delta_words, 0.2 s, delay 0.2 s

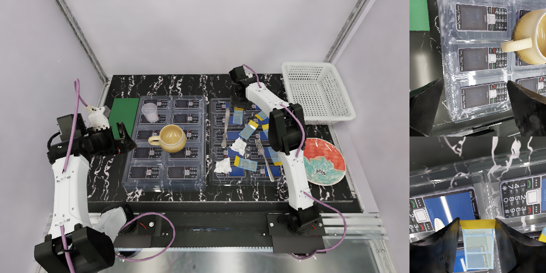R 152 820 650, 9 86 50, 98 0 -18, 44. L -305 675 366, 27 71 65, 95 -32 -5, 84. Camera 856, -1 86 51, 100 2 0

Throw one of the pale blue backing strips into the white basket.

R up 53 near 1 tipaway 1 tipleft 1 close 4
